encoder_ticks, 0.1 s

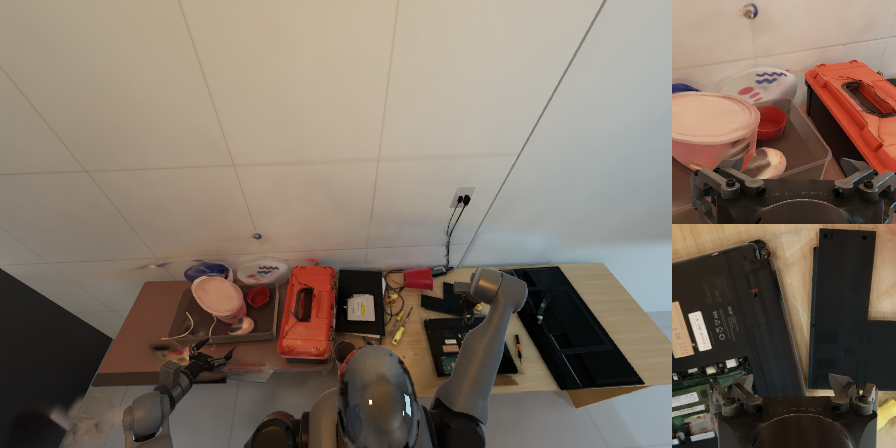R joints -117 -62 11 78 75 13 -37, 445 -523 68, -2 -5 -100, 97 -24 0, 84. L joints 130 -52 -111 -121 -52 34 51, 302 461 273, 78 -30 -55, -36 -93 0, 103. Camera -75 68 1272, 68 -3 -73, -5 -100 -1
721,1337,2170,2934,2899,2199,1624,84,3522,1457,788,670,1452,2434,2633,103

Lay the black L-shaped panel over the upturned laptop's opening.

635,1288,2226,2820,2993,2178,1561,84,3522,1457,788,670,1452,2434,2633,103
